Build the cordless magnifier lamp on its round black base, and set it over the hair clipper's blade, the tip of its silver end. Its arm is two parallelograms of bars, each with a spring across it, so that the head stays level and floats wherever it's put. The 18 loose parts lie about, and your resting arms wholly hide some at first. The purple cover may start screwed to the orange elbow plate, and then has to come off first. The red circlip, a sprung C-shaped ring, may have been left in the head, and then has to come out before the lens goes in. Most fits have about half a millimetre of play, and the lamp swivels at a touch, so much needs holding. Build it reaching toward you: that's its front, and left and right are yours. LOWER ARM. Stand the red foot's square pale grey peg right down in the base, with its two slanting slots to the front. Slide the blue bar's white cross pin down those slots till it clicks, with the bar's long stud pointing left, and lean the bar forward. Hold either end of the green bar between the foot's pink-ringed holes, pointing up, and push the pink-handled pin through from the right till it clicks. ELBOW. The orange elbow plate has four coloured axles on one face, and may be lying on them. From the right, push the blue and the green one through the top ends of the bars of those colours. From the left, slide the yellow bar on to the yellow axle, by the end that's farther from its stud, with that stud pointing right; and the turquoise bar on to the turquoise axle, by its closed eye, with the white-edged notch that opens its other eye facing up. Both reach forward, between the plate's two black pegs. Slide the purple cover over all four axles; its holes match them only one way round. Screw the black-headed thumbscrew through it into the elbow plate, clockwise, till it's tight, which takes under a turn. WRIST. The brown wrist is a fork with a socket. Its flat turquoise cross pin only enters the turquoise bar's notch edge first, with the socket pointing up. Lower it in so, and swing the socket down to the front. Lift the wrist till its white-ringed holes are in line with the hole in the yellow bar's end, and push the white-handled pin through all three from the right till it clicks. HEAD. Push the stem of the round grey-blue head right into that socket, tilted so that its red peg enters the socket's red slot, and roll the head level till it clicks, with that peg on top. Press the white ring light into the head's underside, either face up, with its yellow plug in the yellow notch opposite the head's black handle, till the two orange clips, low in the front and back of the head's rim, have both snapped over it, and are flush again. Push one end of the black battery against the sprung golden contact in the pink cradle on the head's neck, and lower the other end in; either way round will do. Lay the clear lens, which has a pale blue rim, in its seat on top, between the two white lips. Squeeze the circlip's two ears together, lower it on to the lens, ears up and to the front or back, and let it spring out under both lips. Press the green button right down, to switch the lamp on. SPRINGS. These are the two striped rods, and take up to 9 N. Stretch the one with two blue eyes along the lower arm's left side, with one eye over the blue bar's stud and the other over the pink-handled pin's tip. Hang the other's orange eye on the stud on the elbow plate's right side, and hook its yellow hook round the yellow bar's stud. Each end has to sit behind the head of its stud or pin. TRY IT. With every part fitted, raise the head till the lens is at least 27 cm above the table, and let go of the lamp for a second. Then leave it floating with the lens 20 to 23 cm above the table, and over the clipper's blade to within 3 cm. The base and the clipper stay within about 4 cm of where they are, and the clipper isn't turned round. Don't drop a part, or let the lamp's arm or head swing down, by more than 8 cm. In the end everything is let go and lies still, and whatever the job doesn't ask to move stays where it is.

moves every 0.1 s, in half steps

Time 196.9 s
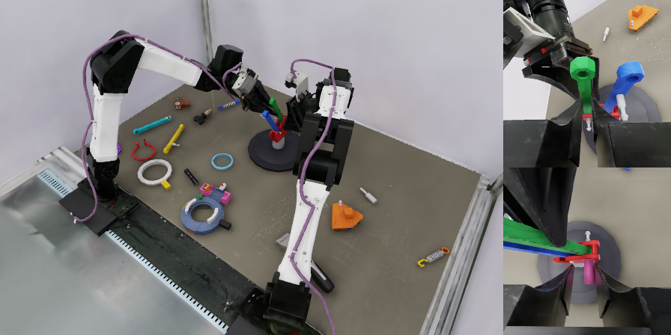C547 R527667452432553551560500580029 L514648448586517451450553432011

R547470461496516501500
R540468453493526505500
R527478446489536506516
R528488455489544506516
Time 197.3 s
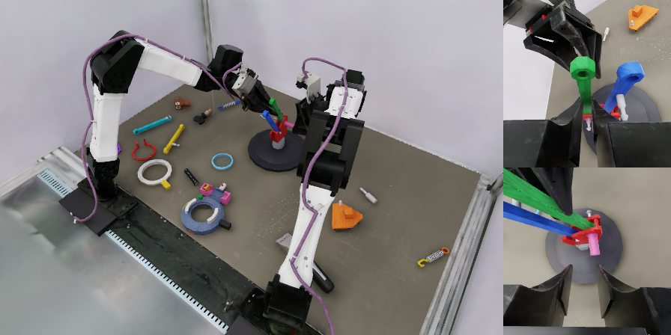C547 R533663444438555556568504573039 L514648448586517451450553432011

R531502466489550506511
R534514472487556505500
R538518473486558507500
R538516473487560505500
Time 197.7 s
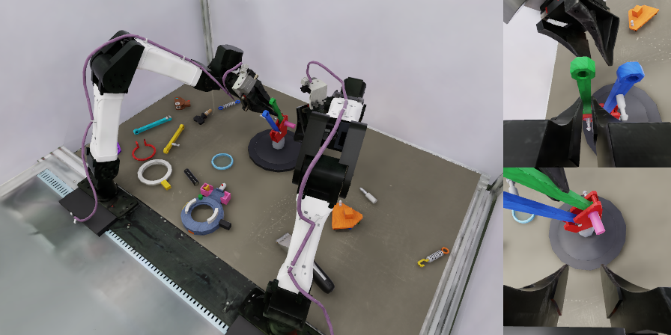C547 R535664436450559564583511555045 L514648448586517451450553432011

R540510473489560506500
R540508473489560504500
R540510471489560506500
R541514470487560505500
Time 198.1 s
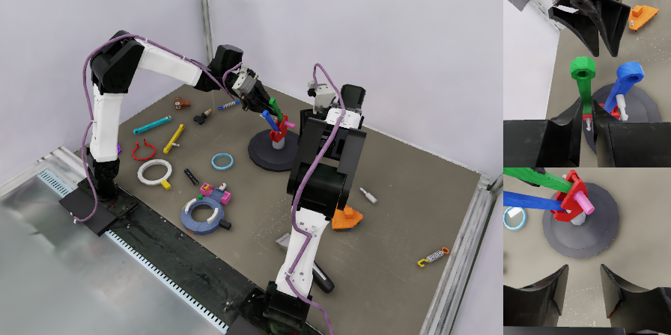C547 R539665430466562571594515531045 L514648448585517451450553432011

R537516467487560505500
R535518466487560505500
R536518464487560505500
R536518464487560505500
